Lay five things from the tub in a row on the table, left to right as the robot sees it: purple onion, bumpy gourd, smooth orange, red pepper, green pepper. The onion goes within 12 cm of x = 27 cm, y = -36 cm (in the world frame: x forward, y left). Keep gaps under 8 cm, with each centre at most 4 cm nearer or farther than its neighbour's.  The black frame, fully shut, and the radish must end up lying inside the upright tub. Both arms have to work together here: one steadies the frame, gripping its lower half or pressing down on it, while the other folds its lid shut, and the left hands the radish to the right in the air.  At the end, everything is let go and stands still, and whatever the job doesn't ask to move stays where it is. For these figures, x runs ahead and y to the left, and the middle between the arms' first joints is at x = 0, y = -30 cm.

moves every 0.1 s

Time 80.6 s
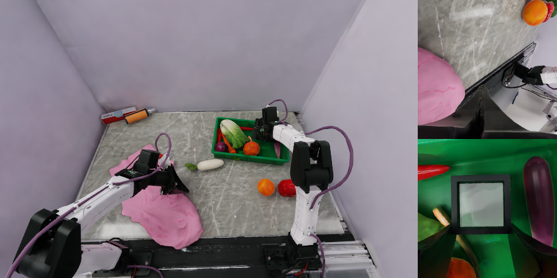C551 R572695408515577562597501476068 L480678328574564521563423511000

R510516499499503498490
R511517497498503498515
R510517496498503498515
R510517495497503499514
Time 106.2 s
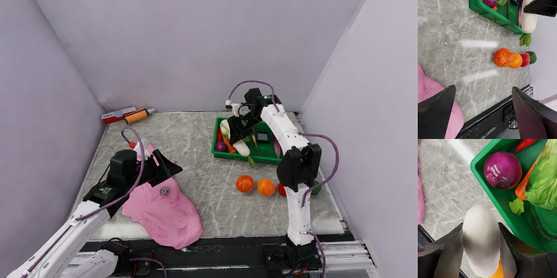C551 R528668381443582510564536568043 L469656337557548566567425496075

R543514506509484474490
R543513506509484474490
R543512507509484474490 L500498501
R543511508509484474490 L499498501
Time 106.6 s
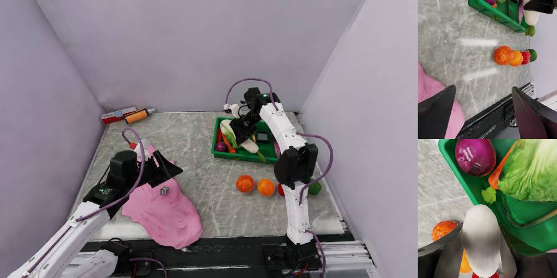C551 R535671384457589512558518579043 L469656336558548566566425495075

R543510509510484474490 L499499502
R542510510510484474490 L499499501
R542511511510483474490 L499499502
R542511511511483474490 L499499502
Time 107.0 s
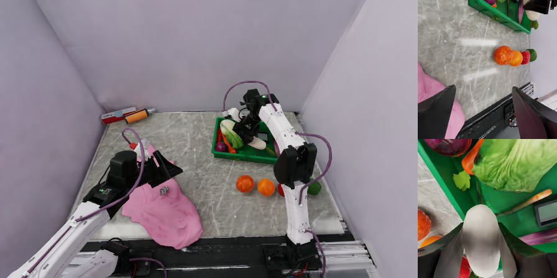C551 R545676388475596515545498589043 L469656336558548566566425495075

R540517512509483477490 L499499502
R538521512507484480490
R530507512507489486490
R524512509502494492490
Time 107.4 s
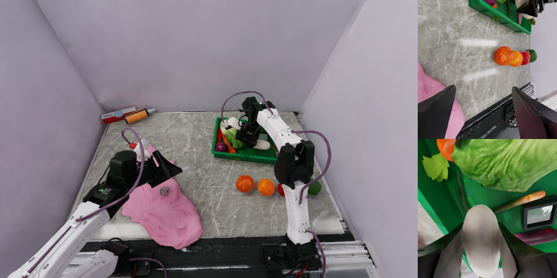C551 R551685390486598515530490595043 L469656336558548566566425496075

R518521505496497496490
R515523500493499497490
R513534498491500498490
R510536495490500499490
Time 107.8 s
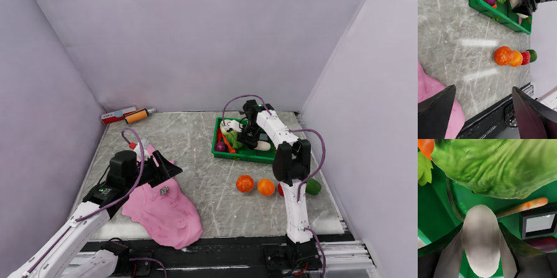C551 R553693392487599511528493596043 L469656336558548566566425496075

R508531495492500500490
R508529496494500500490
R507518497496500499490
R507510497
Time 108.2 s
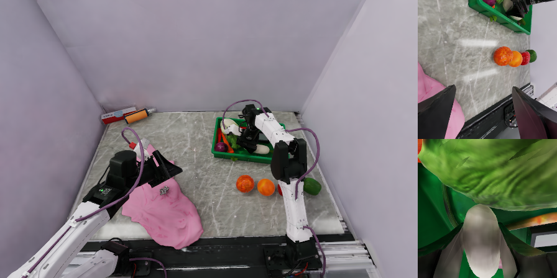C551 R554699391486599506528498596043 L469656337558547566566425495075

R507508497
R507508496
R507508496498500499516
R507507497498500499516
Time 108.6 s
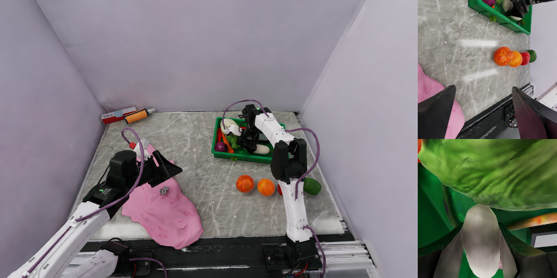C551 R554700392486599506528498596050 L469656337558547566566425495075

R507507496498500499516
R506504496
R503488496500500498500
R501471497504500498500
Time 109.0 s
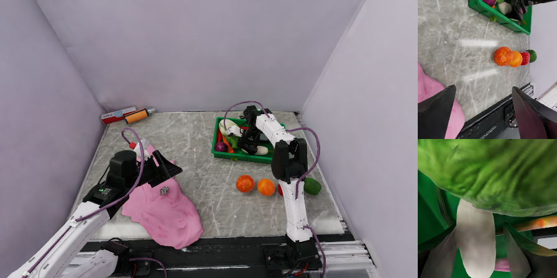C551 R555701391486599505528499596058 L469656337558547566566425495075

R500456498508500496500
R501442499512500495500
R500433500515500495500
R494426501517505498519
